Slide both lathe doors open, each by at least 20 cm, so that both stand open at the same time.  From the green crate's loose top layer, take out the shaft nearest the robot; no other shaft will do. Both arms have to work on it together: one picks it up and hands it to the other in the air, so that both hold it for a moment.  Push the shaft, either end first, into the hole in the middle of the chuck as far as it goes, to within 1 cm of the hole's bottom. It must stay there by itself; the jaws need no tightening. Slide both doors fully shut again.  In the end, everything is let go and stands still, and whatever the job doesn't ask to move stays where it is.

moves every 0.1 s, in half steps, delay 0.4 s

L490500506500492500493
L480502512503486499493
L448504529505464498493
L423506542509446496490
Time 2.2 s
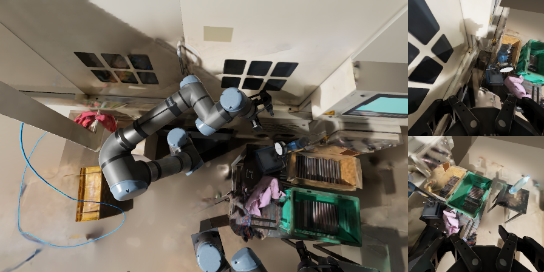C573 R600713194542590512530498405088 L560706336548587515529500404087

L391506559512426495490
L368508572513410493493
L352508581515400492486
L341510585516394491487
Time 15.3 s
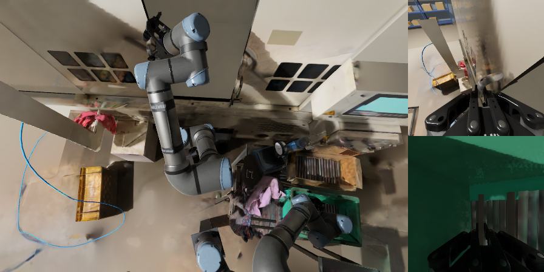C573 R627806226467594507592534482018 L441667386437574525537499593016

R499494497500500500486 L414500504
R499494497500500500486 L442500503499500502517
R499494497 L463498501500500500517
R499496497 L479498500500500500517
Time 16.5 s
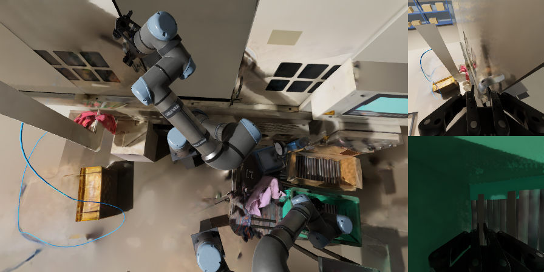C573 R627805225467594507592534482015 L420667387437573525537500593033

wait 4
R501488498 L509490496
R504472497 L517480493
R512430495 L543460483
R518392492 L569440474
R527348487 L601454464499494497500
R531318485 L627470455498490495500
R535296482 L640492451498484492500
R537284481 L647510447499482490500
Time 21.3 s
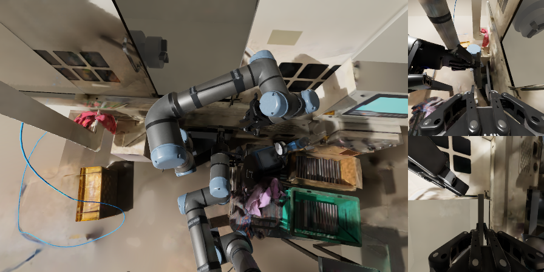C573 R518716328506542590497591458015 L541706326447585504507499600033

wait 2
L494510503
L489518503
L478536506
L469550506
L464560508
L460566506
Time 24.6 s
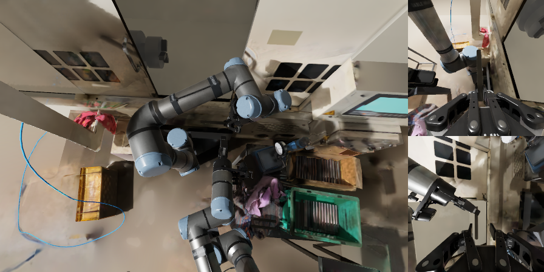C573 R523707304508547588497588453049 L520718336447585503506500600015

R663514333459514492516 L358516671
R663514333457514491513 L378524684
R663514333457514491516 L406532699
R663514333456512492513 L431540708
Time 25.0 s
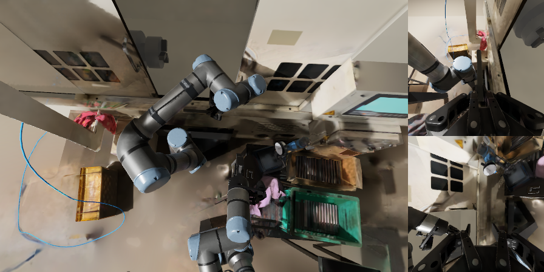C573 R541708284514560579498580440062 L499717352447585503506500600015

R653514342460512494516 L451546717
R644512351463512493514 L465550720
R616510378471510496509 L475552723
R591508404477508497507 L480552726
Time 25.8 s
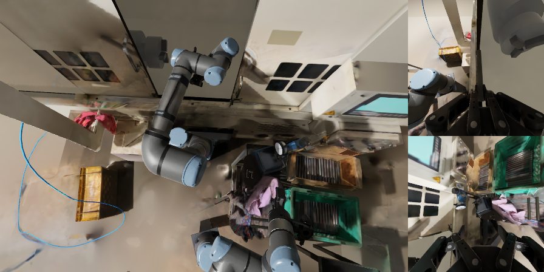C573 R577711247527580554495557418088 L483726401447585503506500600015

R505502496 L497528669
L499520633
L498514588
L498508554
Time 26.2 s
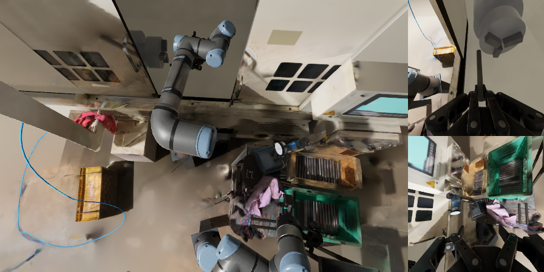C573 R582711243528582550495554416088 L482731427447585503506500600015

L500504530
L499502515
L500500509
L500498504
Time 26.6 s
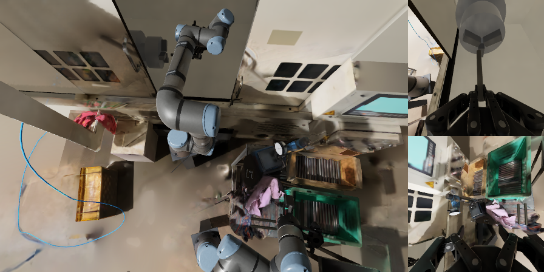C573 R582711243527582550495553416088 L482734442447585503506500600015

hold
hold
hold
hold
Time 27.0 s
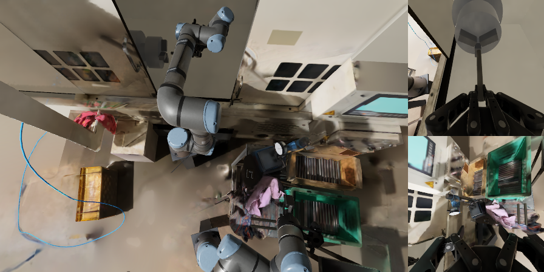C573 R582711243527582550495553415088 L482734444447585503506500600015

hold
L493502496
L484504496
L472506496
L461508497
L455506499
L450504500
L437502503
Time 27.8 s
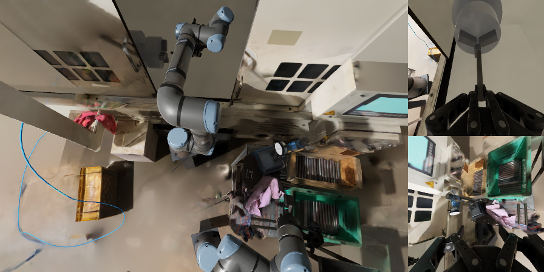C573 R582711243527582550495553416088 L481734444447585504506500600015

L426502503
L413502505
L404500505
L398500504
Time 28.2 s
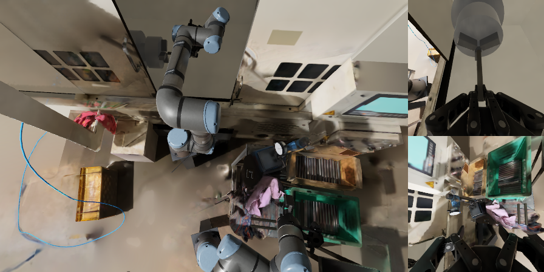C573 R582711243527582550495553416088 L475735444447585504506500600015

L395500505
L407500504
L418502504
L437502503
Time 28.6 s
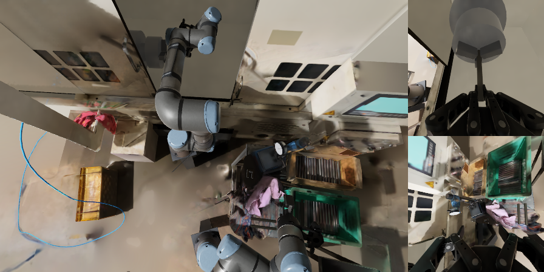C573 R582711243527582550495553416088 L465735445447585504506500600015

L453502502
L470502502
L481502501
L491502500
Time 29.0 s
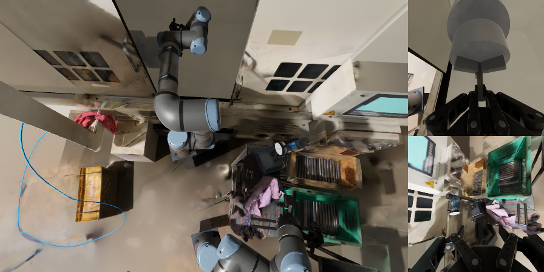C573 R582711243527582550495553416088 L454735445447585504506500600015

L496502500
hold
hold
hold
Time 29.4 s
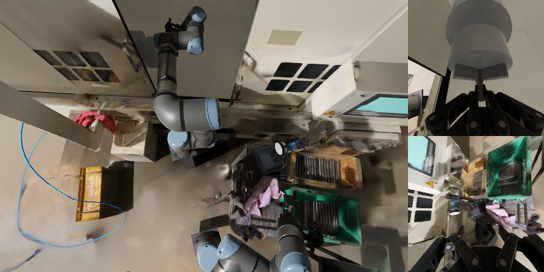C573 R582711243527582550495553416088 L450735445447585504506500600015

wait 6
L496498498500498500517
L496498498500498500517
L505486498499498502517
L513474498499498502517
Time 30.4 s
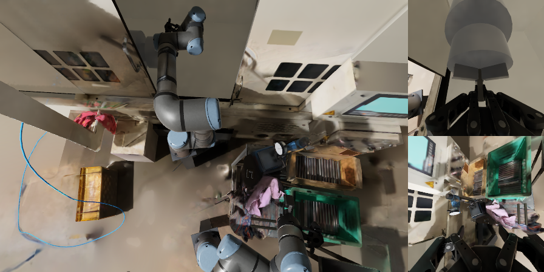C573 R582711243527582550495553416088 L450735445447585504507500600015

L532438495499500502515
L553410490
L554378463501506503500
L549354435502510505500
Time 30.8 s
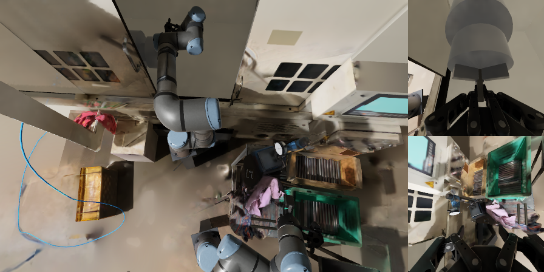C573 R582711243527582550495553416088 L450734445447585503506500600032

L532340403502514508500
L517334380503518511500
L507332365502522513500
L501332355504524514500
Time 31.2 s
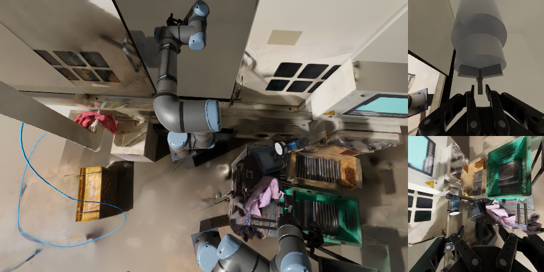C573 R582711243527582550495553416088 L455723443447584504507500600032

L498332351504524514500
L496332348504524514500
L487334347504524514500
L475336348504524514500
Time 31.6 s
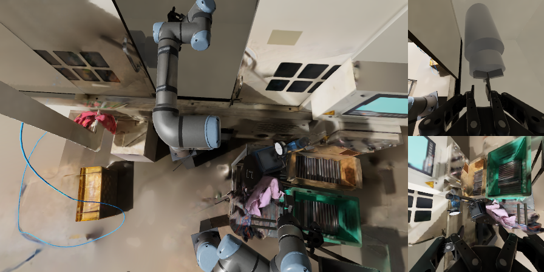C573 R582711243527582550495553416088 L457706431444582508514499599032

L448346352502522513500
L420354357502520513500
L390372368501518512500
L368386379501516510500
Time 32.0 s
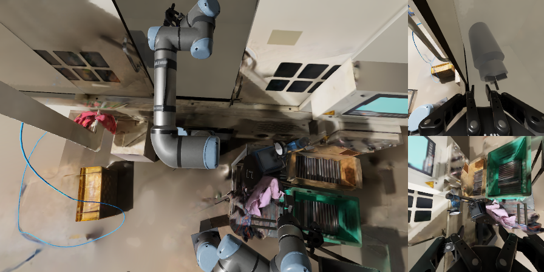C573 R582711243527582550495553416088 L456683411440578516525499597032

L362422403502512508500
L363450426502510508500
L378494457501508507500
L393526483502506505500
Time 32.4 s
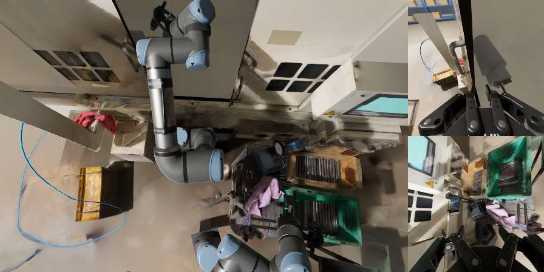C573 R582711243527582550495553416088 L445666394438576522533500595032

L416540500
L433548510
L456536510
L473526508
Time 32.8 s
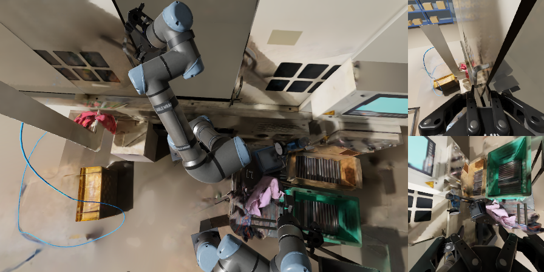C573 R582711243527582550495553416088 L429661386437574525536500593032

L486516504
L494508503
L497504501
hold
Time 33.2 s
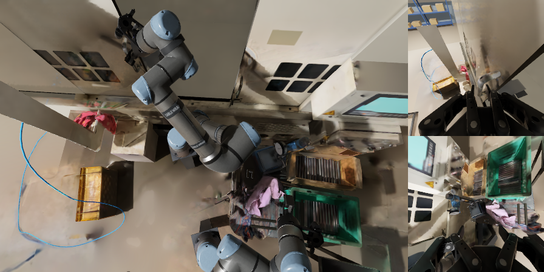C573 R582711243527582550495553416088 L422666387437573525537500593032

hold
hold
hold
hold
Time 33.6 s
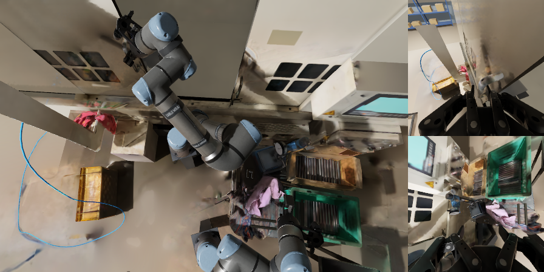C573 R582711243527582550495553416088 L421667387437573526537500593032

L502500501
L503500504
L503500504500500500484
L501500503500498500484
L499500502500498500484
hold
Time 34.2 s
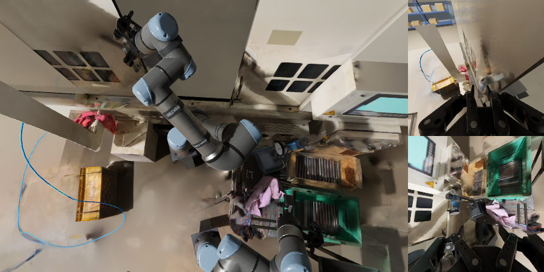C573 R582711243527582550495553416088 L421667387437573526537499593032

L499500502500500500485
L499498502500500500493
L509498500500500500493
L519500499500500500493
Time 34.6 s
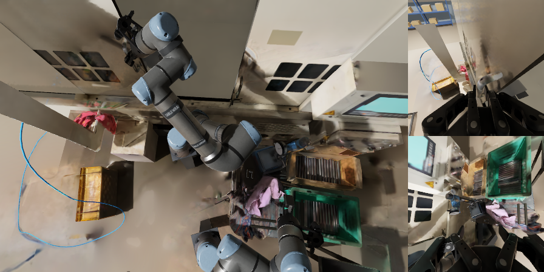C573 R582711243527582550495553416088 L421667387437573525537499593016

L544500499
L568500496
L587500495
L599500494
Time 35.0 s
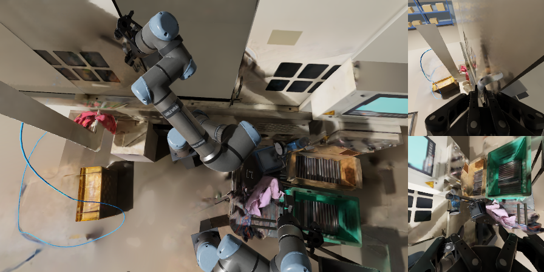C573 R582711243527582550495553416088 L421667387437573525536500593016

L605500495
L608500494
L608500494
L606500493
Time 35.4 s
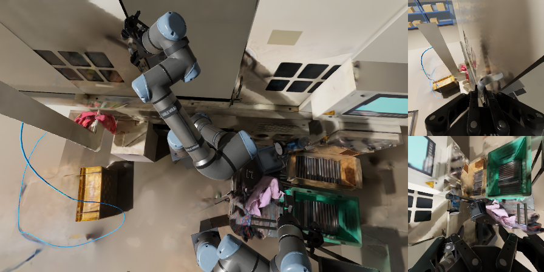C573 R582711243527582550495553416088 L430667387437573525536500593016

L606500493
L606500493
L606500493
L608500494
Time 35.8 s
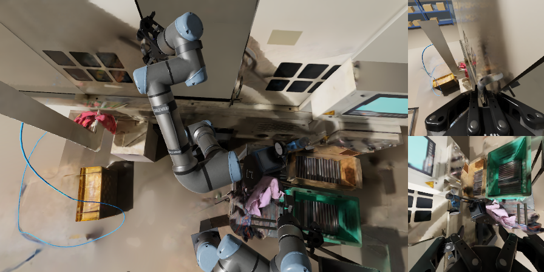C573 R582711243527582550495553416088 L442667386437573525536500593016

L610500494
L613500493
L603500494
L591500495
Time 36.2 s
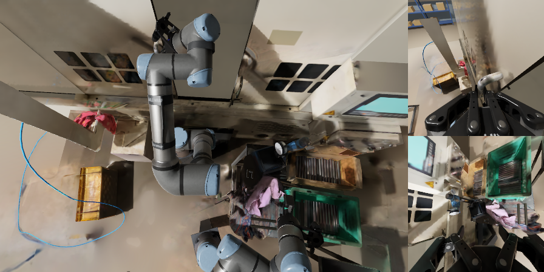C573 R582711243527582550495553416088 L455667385437573525536499593016

L570500497
L554502497
L535502498
L521502500
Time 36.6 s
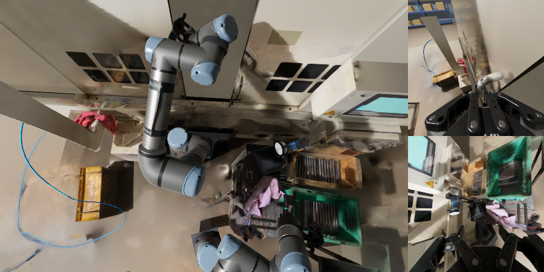C573 R582711243527582550495553416088 L468667384437573525537499593016

L511502501
L504502500
hold
hold
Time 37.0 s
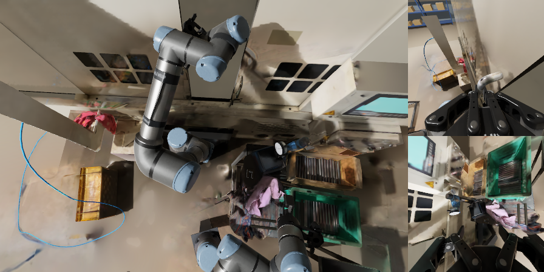C573 R582711243527582550495553416088 L474667384437573525537499593016

hold
L502502501498500499521
L502502501498500499521
L511492497498500499521
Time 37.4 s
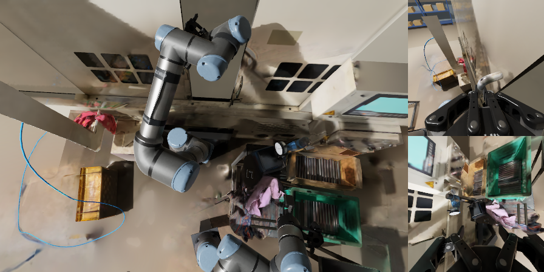C573 R582711243527582550495553416088 L474667384436573525537499593016

L519482494500500500521
L541462483500502500515
L562446474
L586464471500512500500
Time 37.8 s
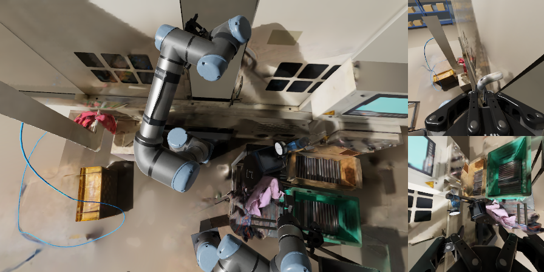C573 R582711243527582550495553416088 L474667384437573525537500593021

L605490470500520500500
L625536470500534500500
L643574470500544500500
L656604468500552500500
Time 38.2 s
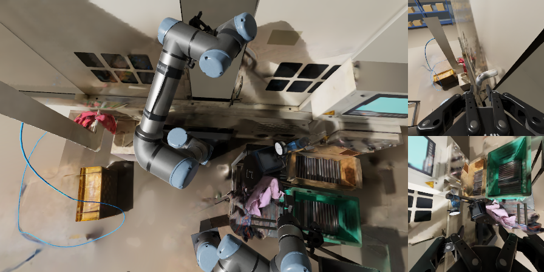C573 R582711243527582550495553416088 L480662383437573526538500593037

L665622468499556502500
L669632469499558502500
L672636468499560502500
L672638468500560500500
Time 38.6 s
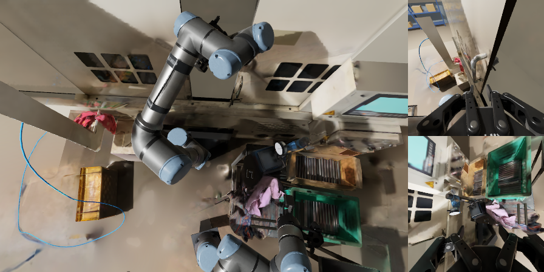C573 R582711243527582550495553416088 L496667380441573535551499586037

L672638468502560501500
L671638470502560501500
L668638470501560503500
L641636487501552503500
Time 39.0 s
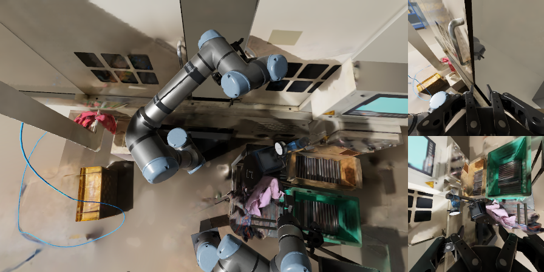C573 R582711243527582550495553416088 L516682376451573548570500571037

L612634503499544502500
L567624527499530502500
L530614546500520500500
L505592550500512500500
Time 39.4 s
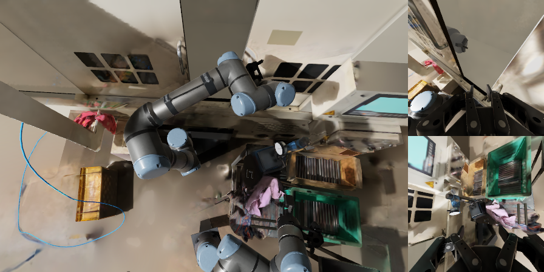C573 R582711243527582550495553416088 L537699373464572560586499552037

L489574551
L487548536500502500484
L489530524500500500484
L491516513500500500484
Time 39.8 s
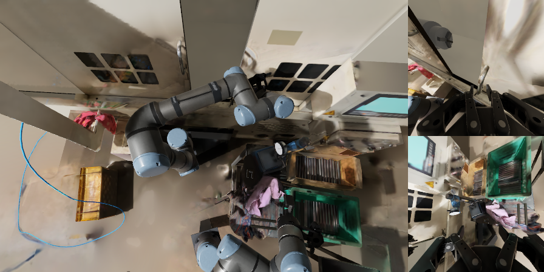C573 R582711243527582550495553416088 L545713376472572563591500541037

L493508508
L494504503500500500492
L492500498
L492500498
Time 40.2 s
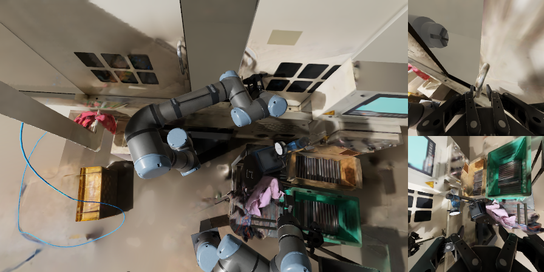C573 R582711243527582550495553416088 L545719380473572564592500540032

L492500498
L494502499
L496502500
L496502500
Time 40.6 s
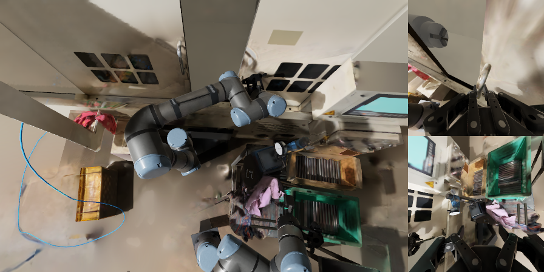C573 R582711243527582550495553416088 L544719381473572564592499540020

hold
hold
hold
hold
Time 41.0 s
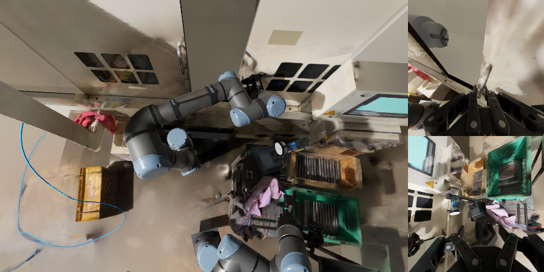C573 R582711243527582550495553416088 L544719380473572564592500540020

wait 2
L491500500
L479500500
L449500502
L418500505
L388500505
L368500508
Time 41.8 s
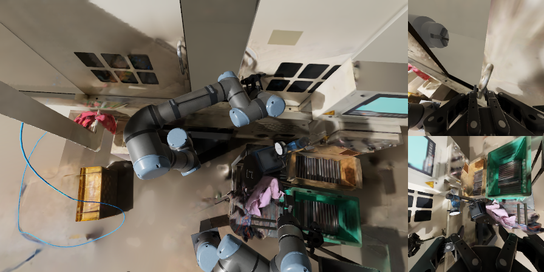C573 R582711243527582550495553416088 L543719380473572564592500540020

L355498508
L348498509
L345498509
L343500509
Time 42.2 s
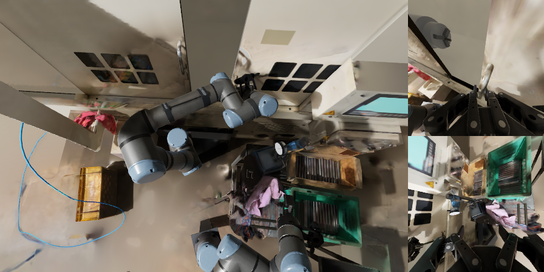C573 R582711243527582550495553416088 L533719381473572564592500540020

L343500509
L343500509
L352500509
L360500506
